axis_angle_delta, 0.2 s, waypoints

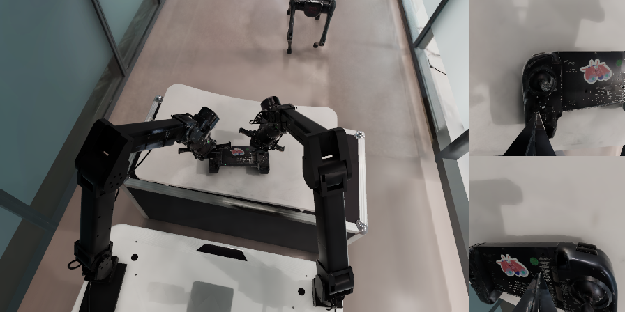R 440 -77 46, 3 39 -92, -13 -91 -39, 0. L 389 59 66, 23 -22 -95, 7 -97 24, 0. Camera -91 -45 904, 50 3 -86, 10 -100 3

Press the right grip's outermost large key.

right position: 0.1 0.4 1.2; rotation: 0.99 -0.16 0.05 0.9
left position: 0.6 -0.4 1.8; rotation: -0.50 -0.85 -0.17 0.9
